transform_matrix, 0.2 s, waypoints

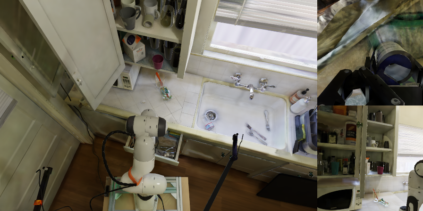R 405 -22 -151, -1 0 -100, 65 76 -1, 61. Camera -132 -81 1507, 46 0 -89, -1 -100 0
matrix: -0.756 0.654 -0.007 0.405 0.654 0.756 -0.002 -0.022 0.004 -0.006 -1.000 -0.151; gripper: 0.061

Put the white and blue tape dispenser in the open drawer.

matrix: -0.752 0.659 -0.005 0.403 0.659 0.752 -0.001 -0.022 0.003 -0.004 -1.000 -0.147; gripper: 0.076
